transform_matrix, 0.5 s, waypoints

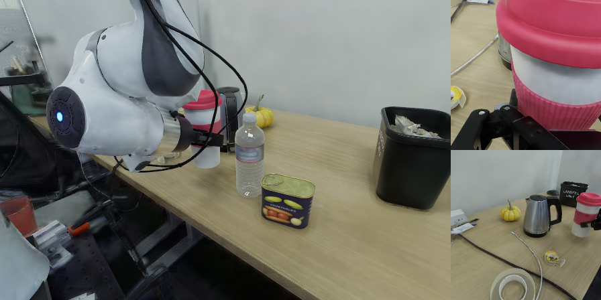R 434 37 114, 82 34 -45, 39 -92 1, 78. Camera 116 -400 355, 59 67 -46, 74 -68 -5
matrix: 0.416 0.390 0.821 0.434 0.184 -0.921 0.345 0.037 0.891 0.007 -0.455 0.114; gripper: 0.078

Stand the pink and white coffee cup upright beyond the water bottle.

matrix: 0.333 0.615 0.715 0.468 0.260 -0.788 0.557 0.007 0.906 0.000 -0.423 0.272; gripper: 0.038
